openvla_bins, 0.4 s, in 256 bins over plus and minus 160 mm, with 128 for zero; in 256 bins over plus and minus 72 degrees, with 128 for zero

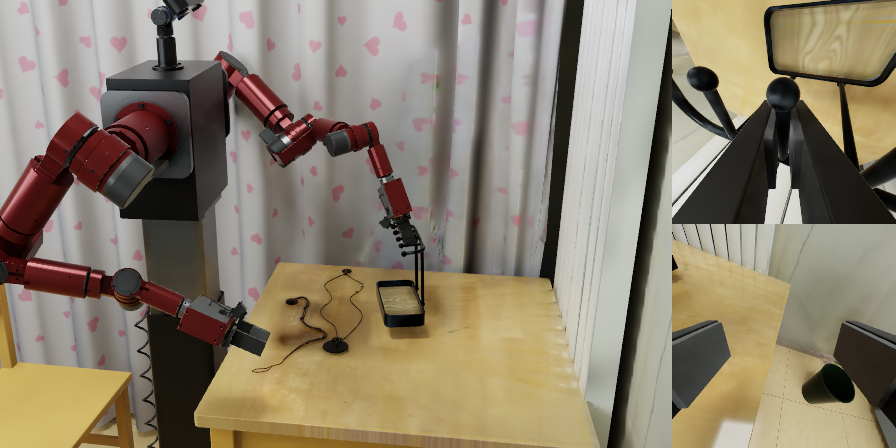R -146 224 1459, 91 41 2, 0 6 -100, 78. L 176 40 1837, 34 94 -3, -3 5 100, 6. Camera 883, 0 -94 -34

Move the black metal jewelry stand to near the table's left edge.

128 128 128 128 128 128 254 134 116 136 128 109 121 0
